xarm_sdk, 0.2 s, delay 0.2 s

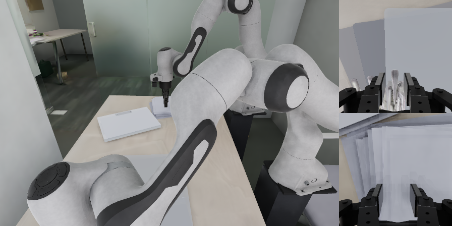R 489 -255 67, 0 0 -100, 6 -100 0, 32. L 647 621 61, -14 0 -99, 0 -100 0, 23. Camera 508 851 636, -3 -86 -50, -100 4 0
right.set_servo_cartesian([489.0, -255.1, 67.0, 179.9, 0.2, 3.6])
right.set_gripper_position(320)
left.set_servo_cartesian([646.7, 620.5, 60.7, 179.9, 7.9, 0.1])
left.set_gripper_position(230)

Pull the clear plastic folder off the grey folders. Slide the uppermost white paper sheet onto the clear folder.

right.set_servo_cartesian([489.7, -249.6, 49.9, 179.8, 0.1, 3.4])
right.set_gripper_position(316)
left.set_servo_cartesian([645.6, 620.5, 49.0, 179.8, 7.9, 0.2])
left.set_gripper_position(229)
